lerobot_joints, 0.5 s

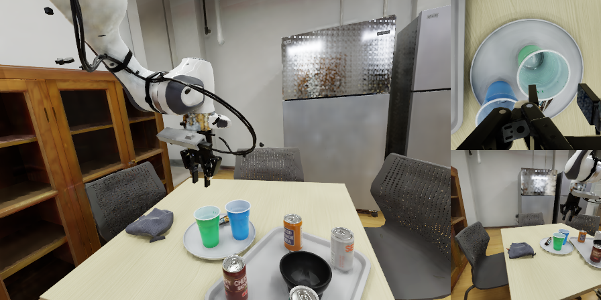R joints 1 9 -9 -126 13 138 -5, 562 -54 255, 8 13 -99, 25 96 15, 42. Camera -12 -339 501, 92 32 -24, 30 -95 -10
{"j1.pos": 1.1, "j2.pos": 9.4, "j3.pos": -9.1, "j4.pos": -125.9, "j5.pos": 13.3, "j6.pos": 138.1, "j7.pos": -4.6, "grip.pos": 48}

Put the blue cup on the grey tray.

{"j1.pos": -0.7, "j2.pos": 34.7, "j3.pos": -12.2, "j4.pos": -99.8, "j5.pos": 9.8, "j6.pos": 133.8, "j7.pos": 0.2, "grip.pos": 48}
